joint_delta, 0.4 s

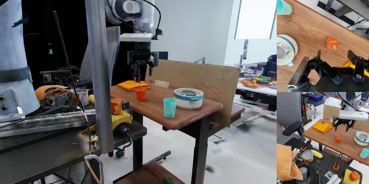R joints 9 10 -14 -139 7 149 -40, 491 -45 120, 0 2 -100, -49 87 2, 76. Camera 17 -674 268, 56 78 -28, 81 -58 0

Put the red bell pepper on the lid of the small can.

R514521502488485536538500
